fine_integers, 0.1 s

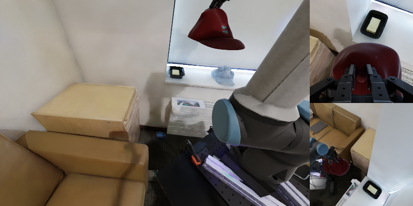R 439 -133 541, 51 -15 -85, -27 -96 0, 17. Camera 73 411 500, 62 -45 -64, -55 -83 5
43861,-13302,54112,29195,-3997,8355,1672

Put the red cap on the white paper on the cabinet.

43454,-12670,54731,29226,-3862,8389,0
